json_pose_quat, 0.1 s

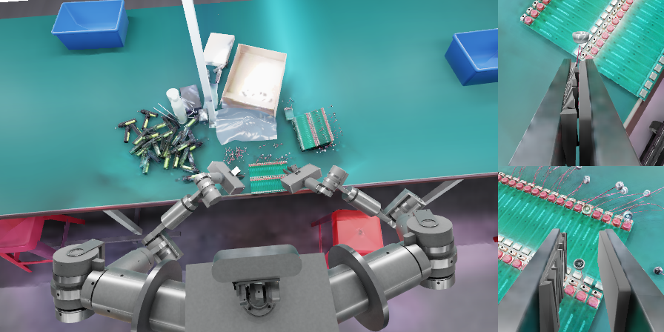R 532 -196 75, 68 36 -64, 45 -89 -3, 17. L 503 29 96, 35 -51 -79, -82 -57 0, 1. Camera -105 10 1381, 46 -2 -89, -8 -100 -2
{"right": {"position": [0.532, -0.196, 0.075], "rotation": [0.112, -0.882, -0.202, -0.411], "gripper": 0.017}, "left": {"position": [0.503, 0.029, 0.096], "rotation": [0.153, 0.838, -0.437, 0.289], "gripper": 0.001}}

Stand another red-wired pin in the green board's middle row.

{"right": {"position": [0.531, -0.196, 0.075], "rotation": [0.112, -0.882, -0.201, -0.411], "gripper": 0.018}, "left": {"position": [0.503, 0.029, 0.098], "rotation": [0.150, 0.833, -0.443, 0.295], "gripper": 0.000}}
